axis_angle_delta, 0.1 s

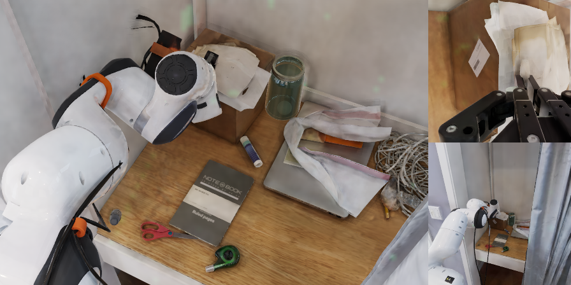R 851 343 211, 57 36 -74, 75 13 65, 9. Camera 295 -210 1023, 43 41 -80, 69 -73 0

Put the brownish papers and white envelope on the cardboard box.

position: 0.4 0.1 -1.0; rotation: -0.29 0.39 -0.87 1.2; gripper: 0.0
